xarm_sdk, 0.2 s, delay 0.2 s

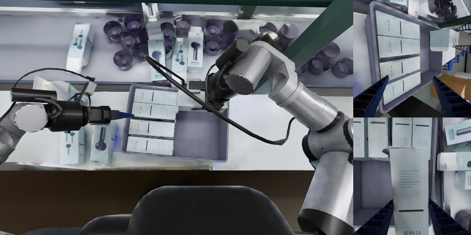R 416 -106 186, 5 32 -95, 100 -3 4, 61. L 350 170 189, 22 -73 -64, -11 -67 73, 85. Camera 167 11 884, 25 -3 -97, 0 -100 3
right.set_servo_cartesian([416.3, -106.3, 185.8, 177.8, -18.4, 88.7])
right.set_gripper_position(504)
left.set_servo_cartesian([350.0, 170.3, 188.8, 131.4, -13.3, 5.4])
left.set_gripper_position(702)

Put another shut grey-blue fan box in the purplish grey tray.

right.set_servo_cartesian([416.7, -118.8, 172.0, 180.3, -15.3, 84.5])
right.set_gripper_position(474)
left.set_servo_cartesian([345.5, 215.5, 155.7, 147.4, -9.7, 1.4])
left.set_gripper_position(710)
